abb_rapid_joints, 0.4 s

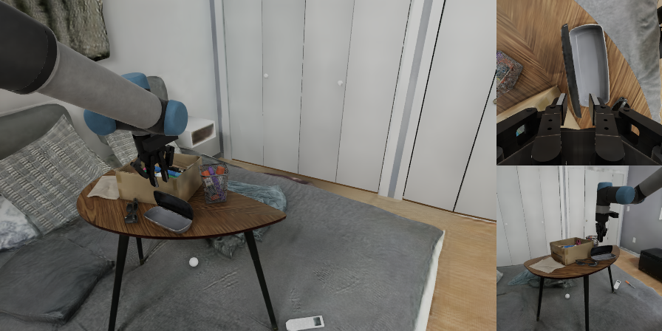R joints -191 -65 93 -127 -93 114, 671 -8 141, 13 -8 -99, -80 58 -15, 27. Camera -159 -383 566, 91 12 -40, 13 -99 -1
MoveAbsJ [-191.2,-64.6,93.2,-126.7,-93.0,114.5], vmax, fine, tool0;
g_MoveTo 26.8;

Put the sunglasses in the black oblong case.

MoveAbsJ [-190.4,-65.1,92.2,-125.1,-93.4,116.8], vmax, fine, tool0;
